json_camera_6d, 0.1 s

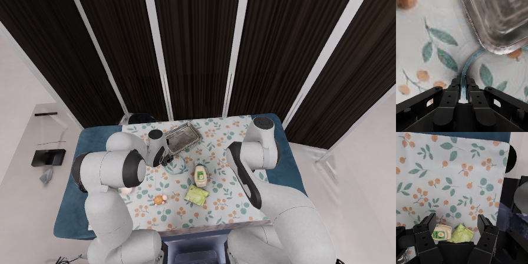R 219 155 992, -2 57 82, 12 81 -57, 63. L -206 194 1295, 0 56 83, 100 -8 5, 7. Camera 1201, -1 -56 -83
{"right": {"position": [0.219, 0.155, 0.992], "rotation": [0.993, -0.086, 0.082, 0.118, 0.814, -0.569], "gripper": 0.063}, "left": {"position": [-0.206, 0.194, 1.295], "rotation": [-0.094, -0.824, 0.559, 0.996, -0.078, 0.052], "gripper": 0.007}}

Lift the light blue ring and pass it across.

{"right": {"position": [0.199, 0.162, 1.034], "rotation": [0.919, -0.277, 0.281, 0.385, 0.789, -0.479], "gripper": 0.030}, "left": {"position": [-0.203, 0.201, 1.290], "rotation": [-0.093, -0.823, 0.561, 0.996, -0.078, 0.051], "gripper": 0.000}}
